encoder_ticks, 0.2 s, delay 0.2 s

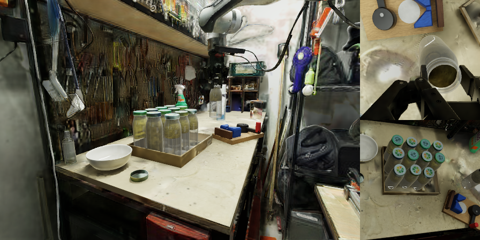R joints -11 27 -31 -75 13 100 -4, 572 -384 253, -2 -1 -100, 62 79 -1, 47. Camera 311 492 262, 46 -87 -19, -88 -47 -1
1923,2353,1696,1195,2201,3180,2002,47

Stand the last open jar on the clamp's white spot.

1949,2206,1679,994,2143,3254,1929,7
